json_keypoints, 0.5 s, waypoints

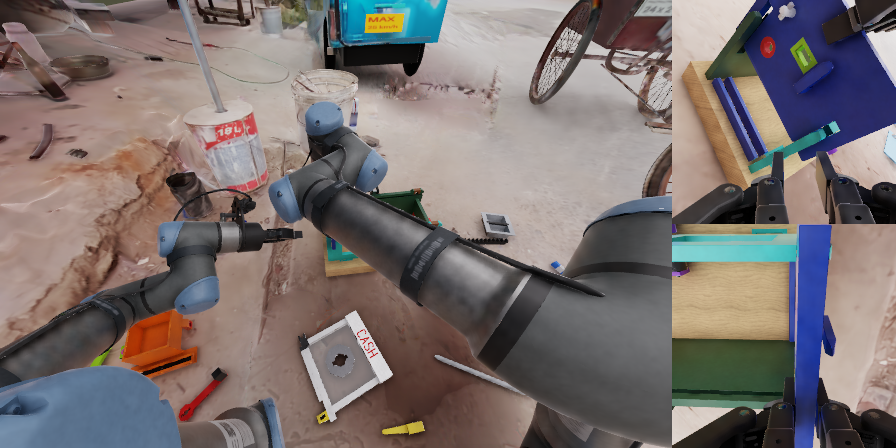R 631 71 251, 26 3 -96, -18 98 -2, 14. L 517 161 217, 48 -71 -52, -33 -69 64, 24. Camera 94 4 750, 66 6 -75, 6 -100 -3
{"right": {"points": [599.6, 66.8, 366.5, 634.1, 54.3, 251.1, 628.0, 87.3, 250.5]}, "left": {"points": [458.7, 245.7, 278.6, 509.6, 145.7, 230.7, 524.0, 176.0, 202.7]}}

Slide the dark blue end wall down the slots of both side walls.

{"right": {"points": [600.2, 66.3, 354.3, 633.5, 60.5, 238.7, 629.9, 80.2, 238.4]}, "left": {"points": [458.7, 245.7, 278.6, 509.5, 145.7, 230.8, 523.9, 176.0, 202.7]}}
